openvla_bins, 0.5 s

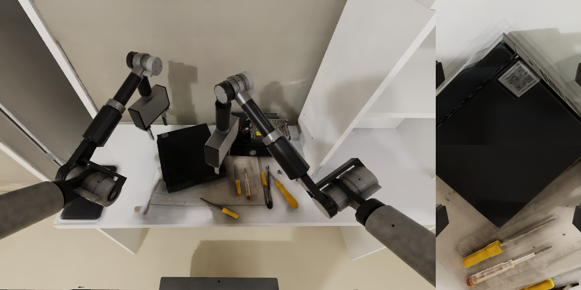R 16 58 729, 1 63 78, 44 -70 56, 79. L -237 -61 834, 2 64 77, 44 -70 57, 82. Base. Camera 684, 0 -63 -78

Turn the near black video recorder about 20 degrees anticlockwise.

126 140 132 128 128 128 239 128 138 133 129 128 128 255 128 128 128
